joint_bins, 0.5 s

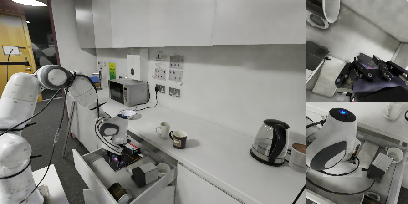R joints 16 25 -15 -132 20 144 -44, 466 9 -128, -20 7 -98, -47 87 16, 60. Camera 83 -775 578, 65 70 -30, 74 -67 2

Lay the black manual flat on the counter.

129 128 127 128 129 128 128 173
